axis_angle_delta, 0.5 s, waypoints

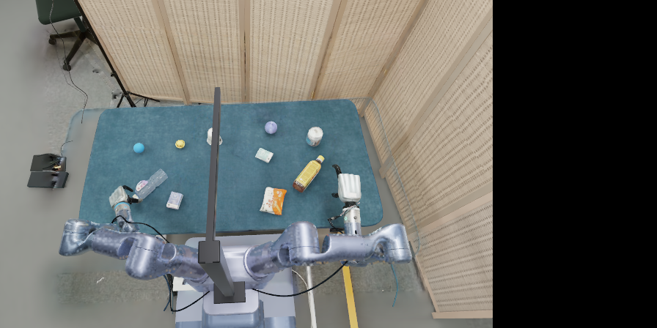R 306 -414 231, 50 49 -71, 81 0 58, 101, tips -42 73 130, -47 160 128, -50 72 89, -62 74 75, -78 69 66. L 349 430 37, 35 -35 -87, 71 71 0, 54, tips -18 80 127, -5 127 155, 16 64 116, 31 67 102, 47 63 92. Camera -169 -46 1322, 46 -2 -89, -3 -100 0

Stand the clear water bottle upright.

left position: 0.0 0.0 -1.2; rotation: 0.34 0.94 -0.02 0.1; gripper: 5.0; thumb: 0.0 0.0 0.0; index: 0.0 0.0 0.0
